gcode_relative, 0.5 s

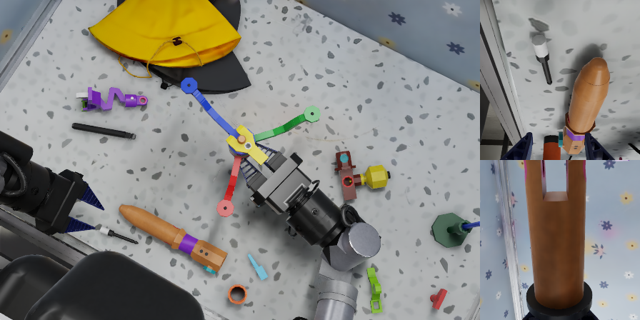R 401 18 172, 26 96 0, -96 26 0, 22. L 152 203 104, 5 -52 -85, 100 8 0, 39. Camera 191 -101 1317, 16 9 -98, 48 -87 0

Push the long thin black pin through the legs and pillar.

T1 G91 G1 X0.0 Y0.0 Z0.0 A0.0 B0.0 C0.0 S0.0
T2 G91 G1 X-14.0 Y13.8 Z-20.6 A3.1 B0.0 C2.1 S39.1
